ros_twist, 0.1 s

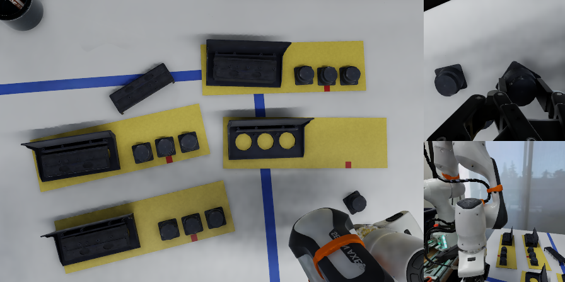R 271 -237 72, -1 -1 -100, 38 93 -2, 40. Camera 458 72 966, 5 -7 -100, -11 -99 6

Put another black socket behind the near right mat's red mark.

twist: {linear: {x: 0.247, y: -0.111, z: -0.022}, angular: {x: 0.01, y: -0.01, z: -1.67}}
gripper: {position: 0.000}
